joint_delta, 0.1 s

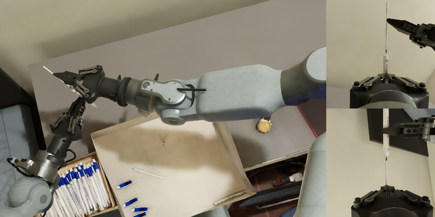R joints 19 52 -88 99 -97 -23 -12, 556 115 320, 57 80 -15, -80 59 8, 1. L joints 24 -35 54 -94 -85 -30 8, 519 79 213, 76 -65 -4, -55 -67 50, 9. Camera 152 -24 1248, 25 -8 -96, -32 -95 0

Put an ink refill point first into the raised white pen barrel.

R476491503498479494500499 L500500500500500500500491
